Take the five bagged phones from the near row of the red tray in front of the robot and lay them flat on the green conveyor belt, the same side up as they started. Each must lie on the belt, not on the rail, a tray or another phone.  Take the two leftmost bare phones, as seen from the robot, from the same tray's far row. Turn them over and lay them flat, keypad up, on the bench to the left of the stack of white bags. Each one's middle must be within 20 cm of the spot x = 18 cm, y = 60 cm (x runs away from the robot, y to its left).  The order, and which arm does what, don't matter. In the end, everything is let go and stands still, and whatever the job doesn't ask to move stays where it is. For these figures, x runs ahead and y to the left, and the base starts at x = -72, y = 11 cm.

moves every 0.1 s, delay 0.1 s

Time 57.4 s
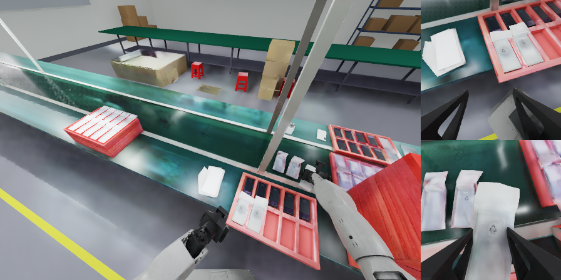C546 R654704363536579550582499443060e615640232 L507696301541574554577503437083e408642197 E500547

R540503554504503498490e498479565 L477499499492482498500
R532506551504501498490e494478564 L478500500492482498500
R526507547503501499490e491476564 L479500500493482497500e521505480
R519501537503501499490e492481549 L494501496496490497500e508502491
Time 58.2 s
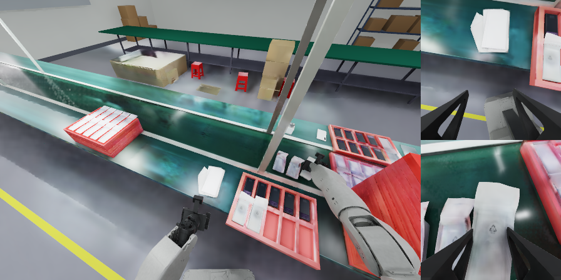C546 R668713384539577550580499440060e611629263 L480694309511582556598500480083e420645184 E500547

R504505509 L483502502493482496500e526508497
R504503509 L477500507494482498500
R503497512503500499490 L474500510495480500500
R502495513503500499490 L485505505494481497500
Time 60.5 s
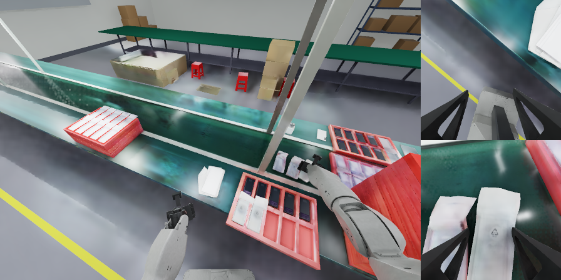C546 R669718386539576552581499441079e608626270 L460703311488591539596500529083e446651183 E500547

R496481488502500499500
R501488484501501498500
R495488481
R491489484501500499500
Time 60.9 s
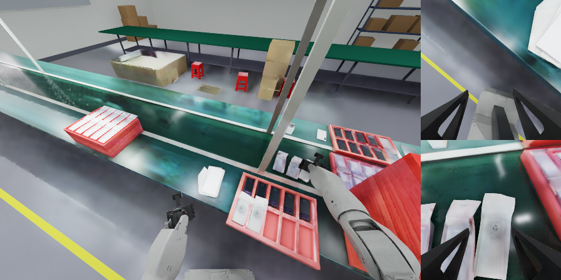C546 R667710383541573554580499440079e611632258 L460703311488591539596500529083e446651183 E500547

R483479486503499499500
R488487485
R475491478
R475496478
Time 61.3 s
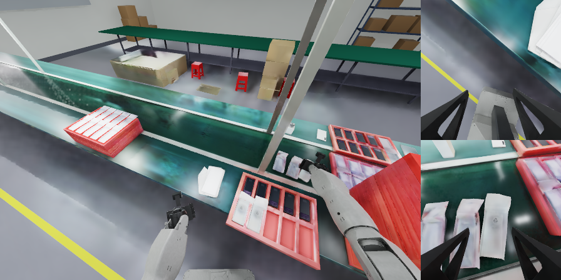C546 R661702378543571556580499440079e613637245 L460703311488591539596500529083e446651183 E500547

R462490475
R469497477
R453494471
R444492462
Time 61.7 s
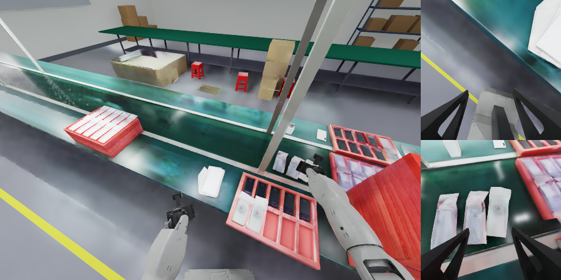C546 R651697371543570556580499440079e611642234 L460703311488591539596500529083e446651183 E500547

R429486457e463525449
R425491455e454525451
R422493453
R424490454
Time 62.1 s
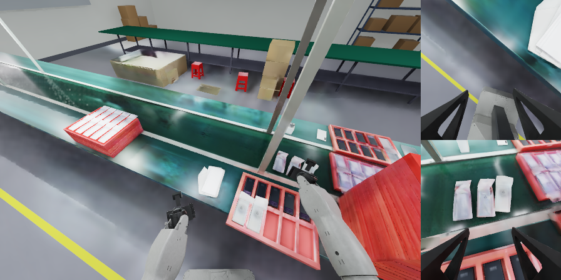C546 R628690356543570556580499439079e600649218 L460703311488591539596500529083e446651183 E500547

R426491460e443514460
R428490464e433512466
R433495472498490500500e455507468
R430497477497479500500e485501468
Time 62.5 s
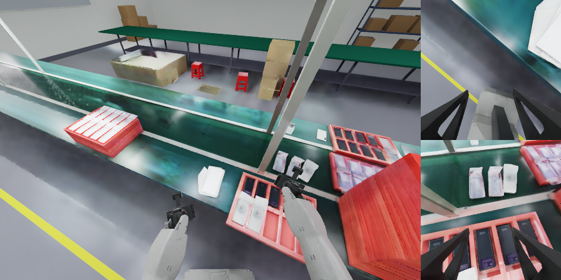C546 R600685343541570558583498444079e585653203 L460703311488591539596500529083e446651183 E500547

R439504482496474499500
R460506486496475497500
R469503492497475495500
R461501496497474496500
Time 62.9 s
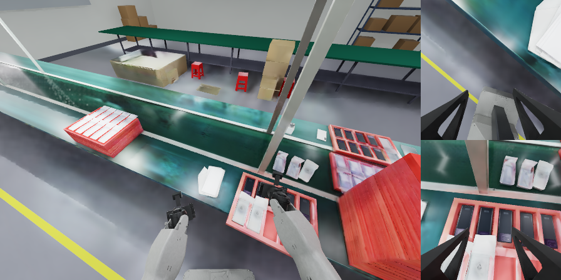C546 R576687337518573565597496477079e589651197 L460703311488591539596500529083e446651183 E500547

R456504496497473496500
R457503497497474496500e550486522
R458502498498474496505e550484530
R462501500498474496505
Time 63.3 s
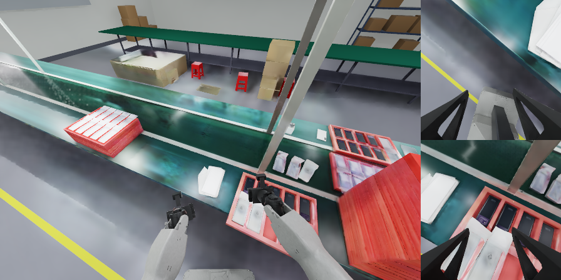C546 R558689334498576565599494510080e603647201 L460703311488591539596500529083e446651183 E500547

R462500502498473496505
R462501502498474496500e535482548
R459502501498475496500e530481552
R460502503498474496500e524481556
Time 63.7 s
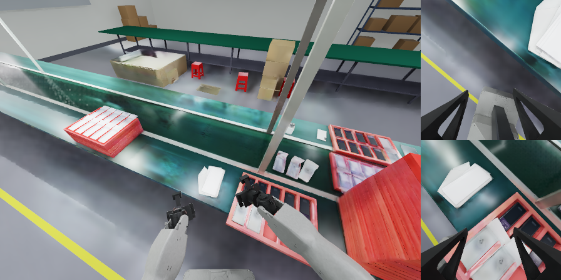C546 R539689332477578558589492546086e617641215 L460703311488591539596500529083e446651183 E500547

R457501504498472496500e518481560
R453502503498470496500e511480565
R449503500498467496500e506478569
R445504498497465495500e501477574
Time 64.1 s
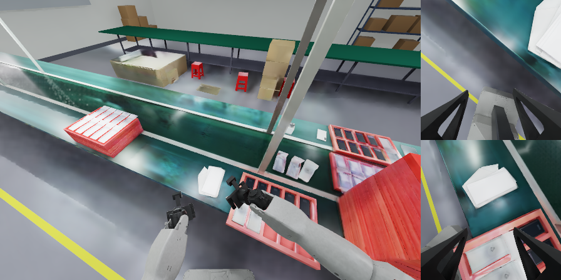C546 R524691331464580547572492569086e622636231 L460703311488591539596500529083e446651183 E500547

R446506493497462495500e498474575
R445506489497460495500e494472577
R446509479501458497500e494474567
R447512471505457499500e494477557
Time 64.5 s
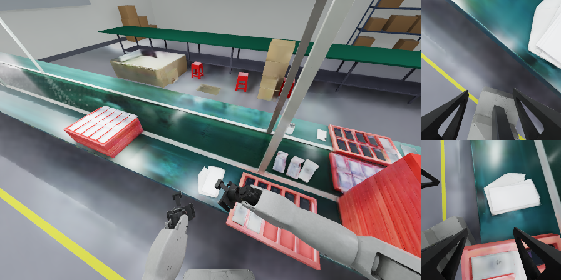C546 R509693327453583531545493589086e622631247 L460703311488591539596500529083e446651183 E500547

R451515457510458502500e497482540
R459517447513460504500e500488523
R473517445513468506500
R484517448511476506500
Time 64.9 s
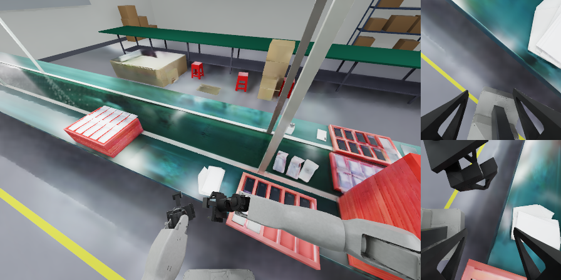C546 R493698309437576515497479598086e622626257 L460703311488591539596500529083e446651183 E500547

R488518448510478506500
R487518447510478506500
R480515453509480506500
R475513459509482506500e487514492
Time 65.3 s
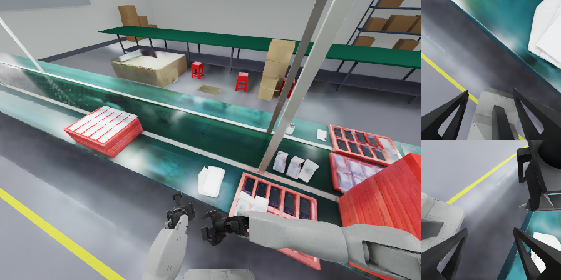C546 R488704290429570505473466590086e622627255 L460703311488591539596500529083e446651183 E500547

R461509473505490504500e473523492
R451508480
R459509483
R471509486
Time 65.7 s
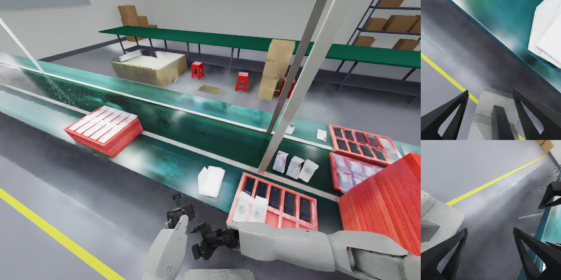C546 R474708278426567499463460584086e615633253 L460703311488591539596500529083e446651183 E500547

R489508494
R502509500e498505493
R503505500e500504493
R502504498
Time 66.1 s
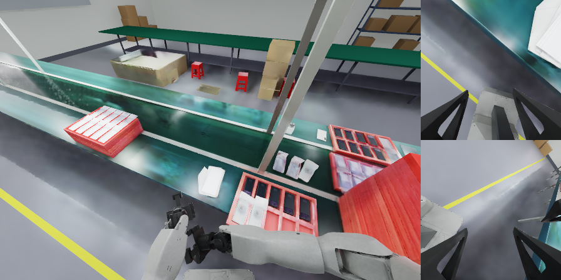C546 R469709276425566499463459583086e609636252 L460703311488591539596500529083e446651183 E500547

R502503500
R502502501
R501502501
R501502501
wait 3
B500500495
B500499489
B500499484
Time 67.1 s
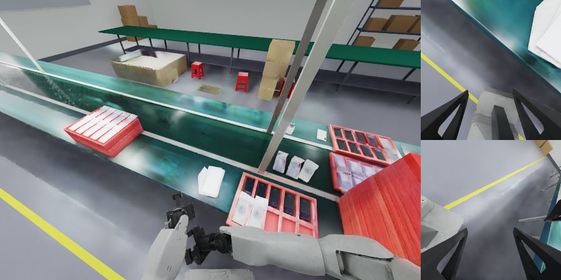C546 R469710276425566499463459584086e609637251 L460703311488591539596500529083e446651183 E500547

B500498482
B500498481
B500497481
B501497481
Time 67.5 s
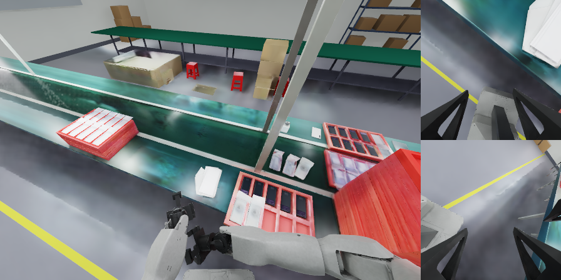C546 R474708275425566499463459584086e614635251 L464702310488591539596500529083e451649182 E500547

B501497481
B501497481
B501497481
B501497481
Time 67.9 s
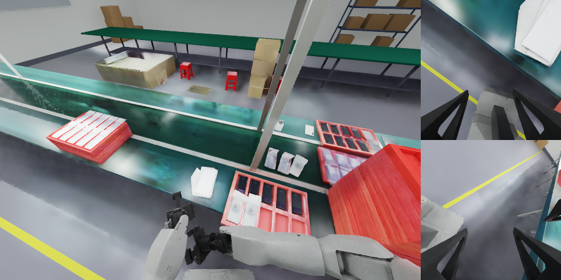C547 R472711270425566500464459584086e612638245 L463705305489591539596500528083e449652177 E500547

B501497481
B501497481
B501497481
B501497481
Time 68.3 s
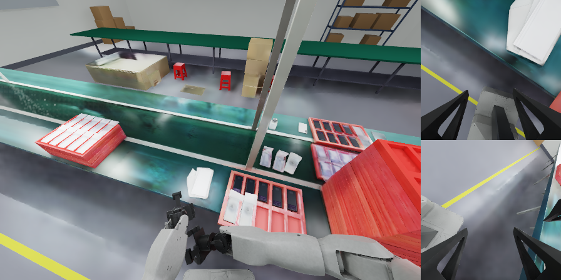C546 R473709275425566500463459584086e612636250 L463703309488591539596500529083e449650182 E500547

B501497481
B501497481
B502497481
B502497481
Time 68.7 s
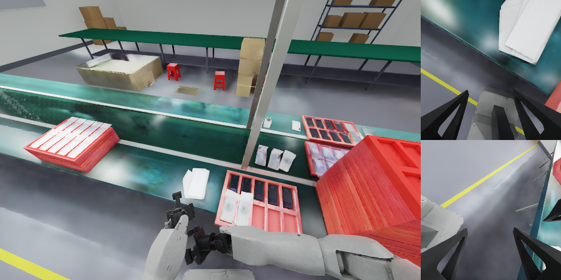C546 R474707276425566499463459584086e614634252 L464701311488591539596500529083e451648183 E500547

B502497481
B501497481
B501496481
B501496480
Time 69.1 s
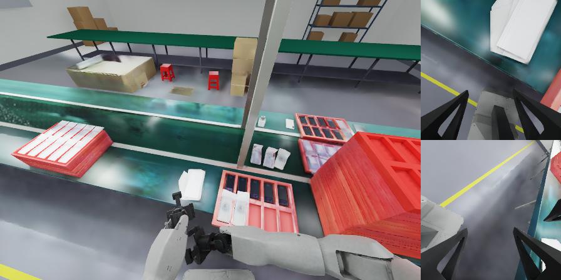C546 R473710276425566500464459584086e613636251 L464703311488591539596500529083e450650183 E500547

B501496480
B501497481
B501497481
B501497481
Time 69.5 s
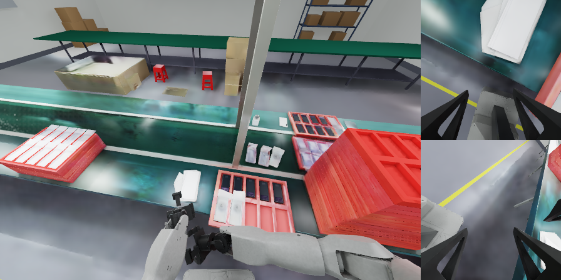C546 R473708276425566500464459584086e613635251 L464702311489591539596500528083e450649183 E500547

B502497481
B502497481
B502497481
B501497481
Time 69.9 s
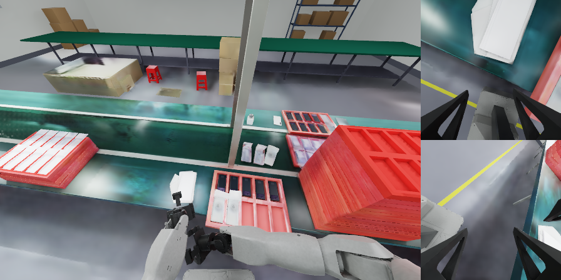C546 R474704279425566500464459584086e613631253 L464698314489591539596500528083e449645187 E500547

B501497481
B501497481
B501497481
B501497481
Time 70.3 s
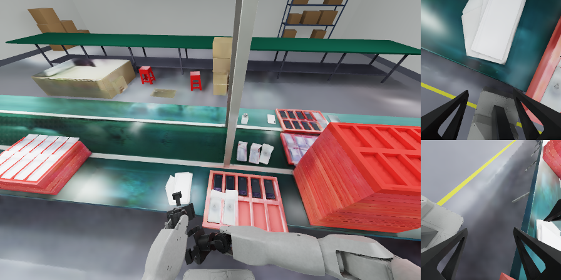C546 R474704279425566500464459584086e613631253 L464698314489591539596500528083e449645187 E500547

B501497481
B502497481
B502497480
B502497481
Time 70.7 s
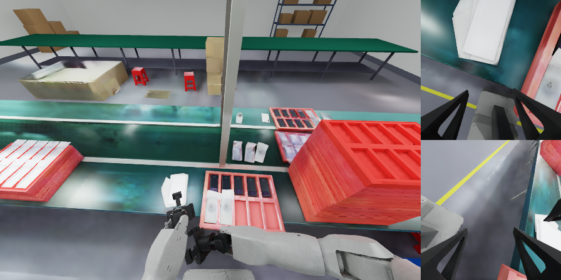C547 R473707270425566498461459583086e613634248 L463701305487591539595500531083e452648176 E500547

B501497480
B501497481
B501497481
B501497481
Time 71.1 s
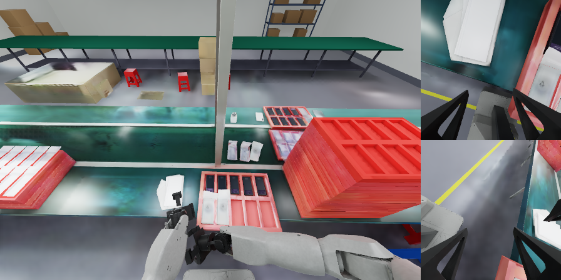C546 R478708276425566499462459583086e618635253 L468702311488591539595500530083e456649183 E500547

B501497481
B502497481
B502497481
B502497481
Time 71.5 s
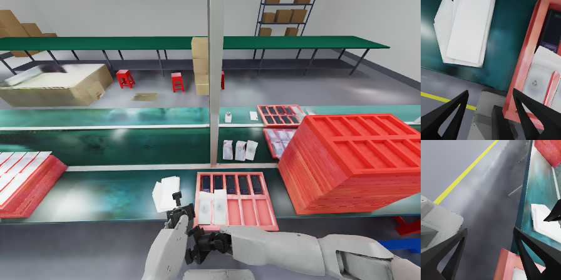C547 R471711275425566500464459584086e610638249 L462705310489591539596500528083e446652183 E500547

B501497481
B501497481
B501497481
B501497480
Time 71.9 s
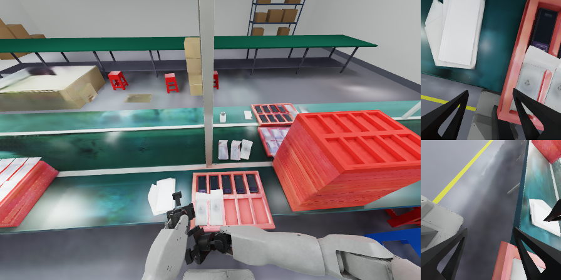C547 R475708276425566499463459584086e615635252 L465701311488591539596500529083e452648183 E500547

B502497481
B502498481
B502498481
B501497481
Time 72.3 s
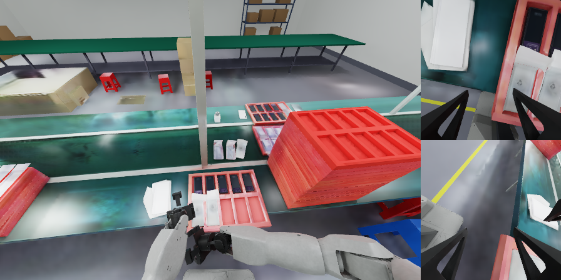C546 R480708272425566499462459583086e620634249 L470701307488591539595500530083e458648179 E500547

B501497481
B501497481
B501497481
B501497481
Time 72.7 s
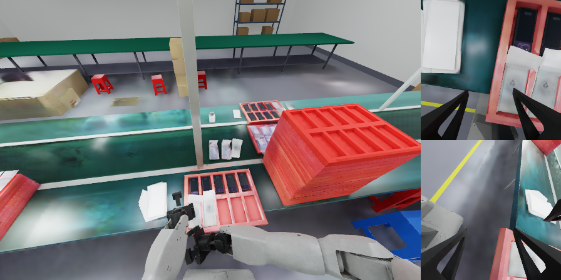C547 R475711274425566500464459584086e614638249 L465705309489591539596500528083e451652182 E500547

B501497481
B501497481
B501497481
B501497481
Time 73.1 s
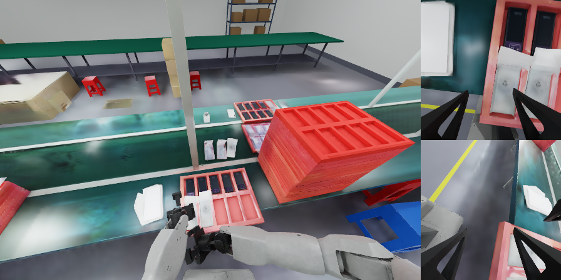C547 R474711275425566499463459584086e614638250 L464705309488591539596500529083e451652181 E500547

B502497481
B501498481
B501498481
B501498480
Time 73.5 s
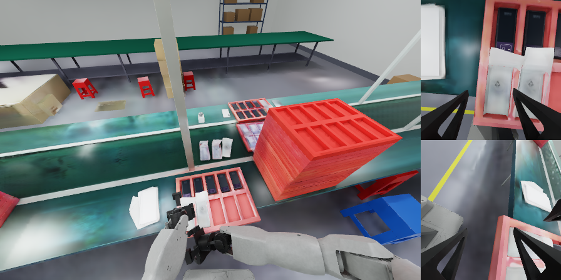C547 R474711275425566500463459584086e614638250 L465705310488591539596500529083e451652182 E500547

B502497481
B502497481
B502497481
B501497481
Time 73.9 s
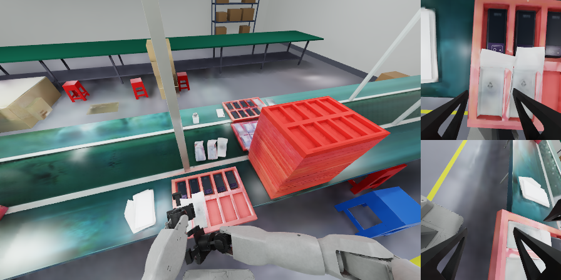C547 R472712275425566499463459584086e611639251 L462706310488591539596500529083e449653182 E500547

B501497481
B501497481
B501497481
B501497481
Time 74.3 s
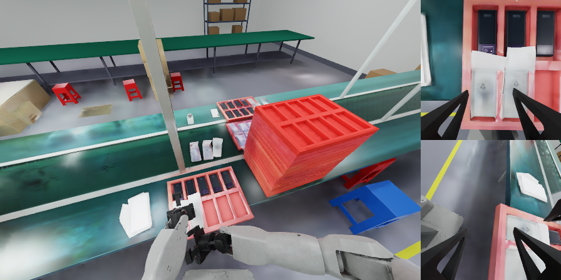C546 R473710276425566500464459584086e613637251 L464704311488591539596500529083e450651183 E500547

B501497480
B501497480
B501497480
B501497481
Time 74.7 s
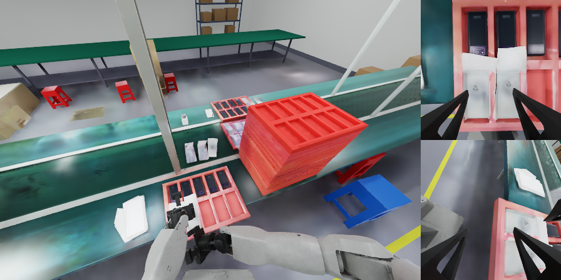C547 R475711274425566499463459584086e615638250 L465705309488591539596500529083e452652181 E500547

B501497481
B501498481
B501498481
B501497481
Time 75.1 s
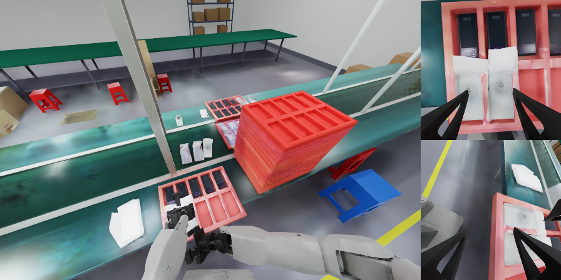C546 R472708277425566500464459584086e612635251 L463702312489591539596500528083e448649184 E500547

B501497481
B501497487
B500498492
hold
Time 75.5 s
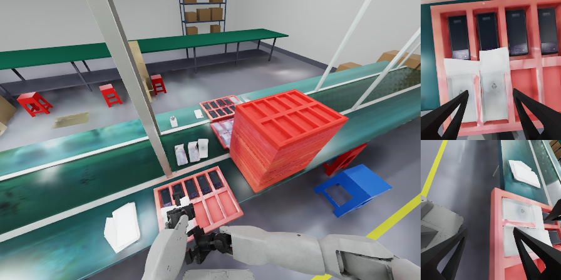C548 R474711272425566499463459583086e613638249 L464705307488591539596500529083e451652179 E500547

hold
hold
hold
R501507509501501500500 L501508502499500501500
R502513518501502499500 L502515503
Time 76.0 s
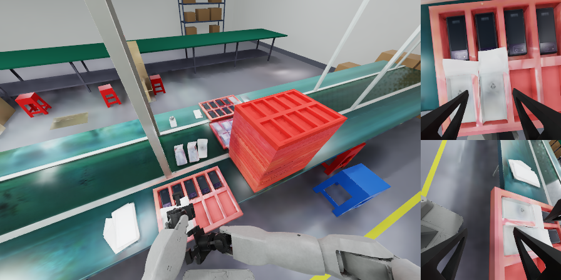C548 R474712273425567499463459583086e613638249 L464705307488591539596500530083e451652179 E500547

R504516512 L502518503
R503515499 L500515506
R500508493 L498506507
R498503495 L497500507
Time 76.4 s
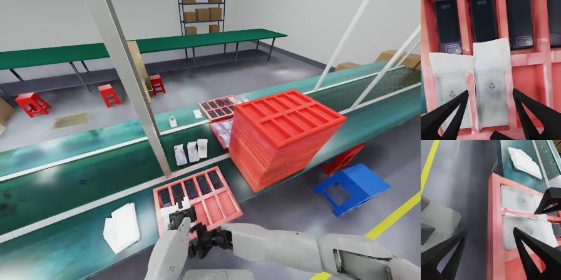C548 R476717277426568502464459584086e613638249 L465712306488592537595500530083e451652180 E500547

R499502497 L498498506
R499501499 L499498506
R499500499e499503495 L499498506
Re499503495 L499498505
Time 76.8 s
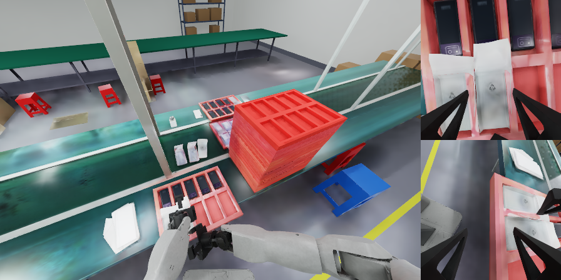C548 R476717276426568502464459584086e613639248 L465712307488592538596501530083e450652180 E500547

R499501496 L499499502
L500500501
hold
hold
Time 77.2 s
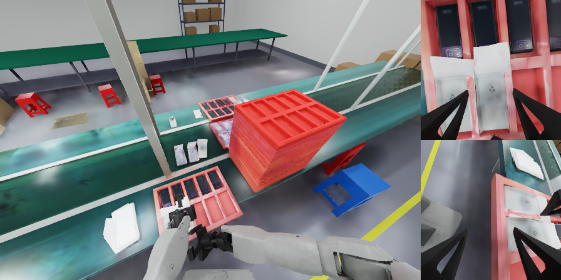C548 R476718276426567501464459584086e612639247 L464711307488592538596501530083e450652181 E500547

R499505497 L500505502
R498509493500499501500 L499509503
R500510490 L499513501
R503510489 L499513498
R504509491 L501514495
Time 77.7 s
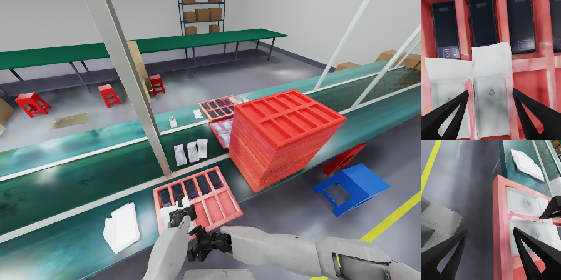C548 R475719274425566501464458583086e612640246 L464714308488591538595500530083e450653182 E500547

R502508496 L503515493
R500507504 L502513493
R499508508 L501511493
R498507510e493504499 L501511493
